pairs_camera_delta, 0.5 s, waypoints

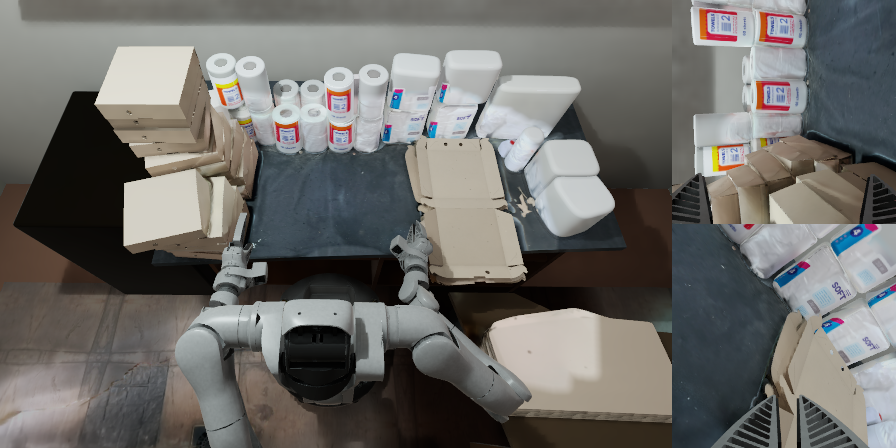R 285 7 1351, 17 -59 79, 58 -58 -57, 13. L -283 22 1206, 3 -66 75, -1 75 67, 119. Camera 1370, 0 -46 -89

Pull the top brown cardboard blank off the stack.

R: position x=+22 y=-13 z=+47 rotation rx=-2.2 ry=+14.8 rz=-6.6 grip=+1
